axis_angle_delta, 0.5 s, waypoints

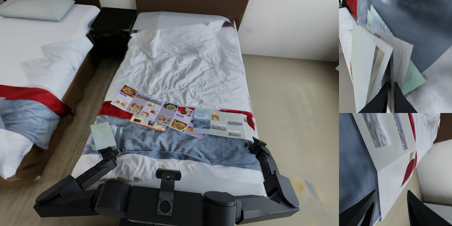R 510 -551 31, 89 13 -44, 46 -32 83, 42. L 336 416 38, 67 45 -60, -48 -35 -80, 9. Camera -101 -2 1152, 57 3 -82, 9 -100 3

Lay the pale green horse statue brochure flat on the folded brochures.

right position: 0.0 0.0 0.0; gripper: 4.2
left position: -0.3 -0.6 -1.7; rotation: -0.52 0.85 -0.06 11.7; gripper: 1.3
